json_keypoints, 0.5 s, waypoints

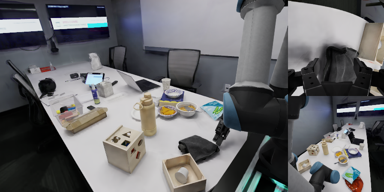R 245 -73 51, 2 77 -64, 2 64 77, 58. Camera 28 535 589, 71 -56 -42, -65 -76 -9
{"arm": {"points": [242.7, -164.9, 127.3, 243.7, -97.4, 20.8, 245.4, -47.8, 80.6]}}

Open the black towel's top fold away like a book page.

{"arm": {"points": [245.4, -159.5, 117.4, 245.9, -92.5, 10.6, 246.9, -42.7, 69.9]}}
